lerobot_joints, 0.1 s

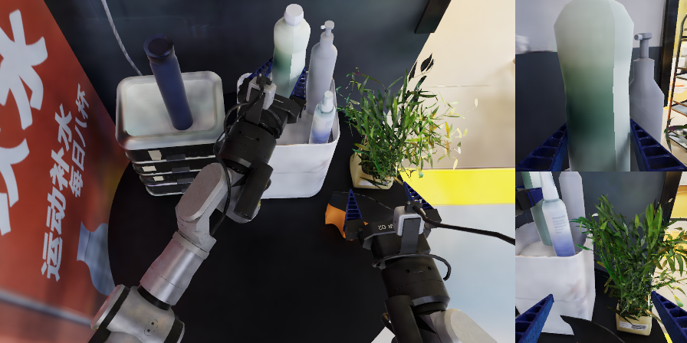R joints 1 -52 21 -142 17 48 -30, 439 -216 298, 97 14 -21, 15 -99 0, 103. L joints -51 7 -21 -69 -38 13 32, 668 -45 370, 91 -40 12, -40 -92 -1, 62. Camera 154 7 1059, 39 1 -92, 1 -100 0
{"right_j1.pos": 1.2, "right_j2.pos": -52.0, "right_j3.pos": 21.1, "right_j4.pos": -141.8, "right_j5.pos": 16.7, "right_j6.pos": 47.8, "right_j7.pos": -29.6, "right_grip.pos": 100, "left_j1.pos": -50.7, "left_j2.pos": 7.3, "left_j3.pos": -20.8, "left_j4.pos": -68.8, "left_j5.pos": -38.0, "left_j6.pos": 13.3, "left_j7.pos": 31.7, "left_grip.pos": 60}

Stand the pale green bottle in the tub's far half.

{"right_j1.pos": 1.2, "right_j2.pos": -52.0, "right_j3.pos": 21.1, "right_j4.pos": -141.8, "right_j5.pos": 16.7, "right_j6.pos": 47.8, "right_j7.pos": -29.6, "right_grip.pos": 100, "left_j1.pos": -50.0, "left_j2.pos": 3.6, "left_j3.pos": -15.6, "left_j4.pos": -64.4, "left_j5.pos": -43.4, "left_j6.pos": 8.1, "left_j7.pos": 31.4, "left_grip.pos": 20}
